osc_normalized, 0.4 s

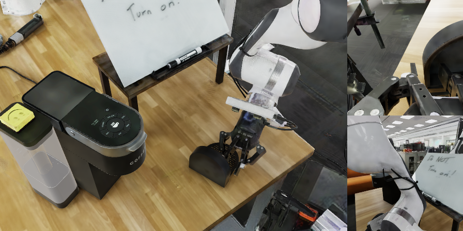R 355 -148 55, -7 89 -44, 99 -1 -17, 36. Camera 188 381 923, 36 -53 -77, -83 -56 0

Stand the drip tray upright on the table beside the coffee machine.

[0.002, -0.007, -0.001, 0.004, 0.004, 0.004, 1.00]
